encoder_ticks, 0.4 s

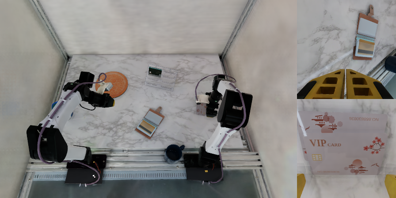R joints -14 106 67 -51 0 -97, 309 -387 22, -1 0 -100, 99 -15 -1, 91. L joints -7 79 62 -58 36 4, 258 168 164, 13 -62 -77, -34 -76 56, 0. Camera -173 -10 954, 51 -1 -86, -1 -100 1
1892,3252,2811,1465,2046,943,91,1973,2942,2757,1386,2459,2096,0

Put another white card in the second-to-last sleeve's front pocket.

1889,3258,2802,1479,2048,942,92,1973,2942,2757,1386,2459,2096,0
